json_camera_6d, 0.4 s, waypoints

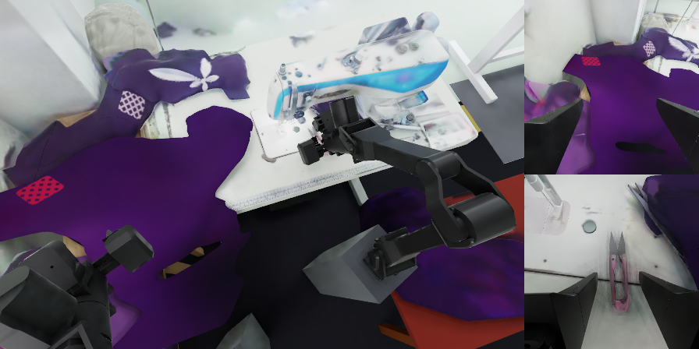R 174 -96 819, -21 -12 97, 91 -40 14, 49. L -283 126 445, -50 -33 80, 78 -57 25, 86. Camera 750, 0 -36 -93
{"right": {"position": [0.174, -0.096, 0.819], "rotation": [-0.372, -0.908, -0.191, 0.905, -0.400, 0.142], "gripper": 0.049}, "left": {"position": [-0.283, 0.126, 0.445], "rotation": [-0.379, -0.751, -0.542, 0.782, -0.573, 0.247], "gripper": 0.086}}

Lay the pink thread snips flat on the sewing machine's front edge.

{"right": {"position": [0.188, -0.079, 0.777], "rotation": [-0.372, -0.908, -0.191, 0.905, -0.400, 0.142], "gripper": 0.050}, "left": {"position": [-0.283, 0.126, 0.445], "rotation": [-0.379, -0.750, -0.542, 0.781, -0.573, 0.247], "gripper": 0.086}}
